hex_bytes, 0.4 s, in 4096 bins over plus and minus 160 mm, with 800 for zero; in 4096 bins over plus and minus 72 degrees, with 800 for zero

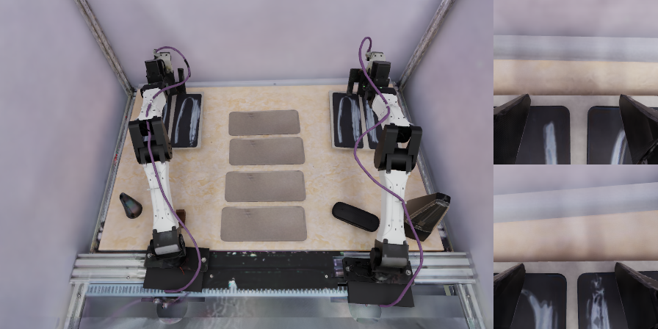R 430 926 864, 8 53 84, 100 -1 -9, 90. L -346 926 888, -2 58 81, 100 0 3, 89. Camera 984, -3 87 49, 100 4 0

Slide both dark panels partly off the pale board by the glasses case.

7CE80A8288008008000007CA80F83E80080080000F
